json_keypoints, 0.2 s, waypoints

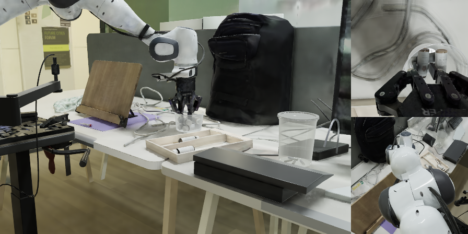R 560 -507 43, 0 1 -100, 96 -29 0, 34. Camera -435 -1421 337, 70 68 -21, 70 -72 0
{"arm": {"points": [559.5, -507.9, 163.0, 533.7, -499.3, 43.1, 585.3, -515.0, 43.0]}}

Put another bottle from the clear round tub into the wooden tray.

{"arm": {"points": [560.1, -507.7, 163.2, 534.4, -499.2, 43.2, 586.3, -514.9, 43.2]}}
